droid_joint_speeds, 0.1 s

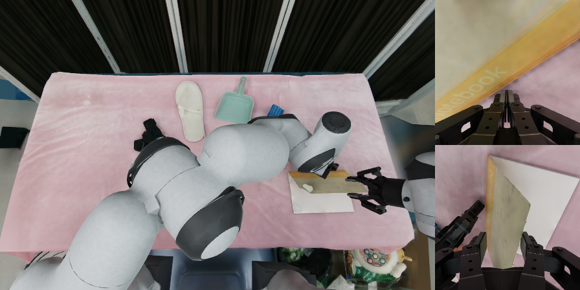R joints 11 -13 -56 -157 30 139 -39, 323 -433 125, 28 44 -86, -90 -19 -39, 40. L joints -37 52 -20 -86 9 145 112, 422 -372 22, -4 -23 -97, 53 82 -22, 1. Camera 147 -9 856, 38 1 -93, 5 -100 1

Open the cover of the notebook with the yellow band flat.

[0.00, 0.00, 0.00, 0.00, 0.02, 0.01, -0.02, 0.53, 0.00, 0.00, 0.00, 0.00, 0.00, 0.00, 0.00, 1.00]
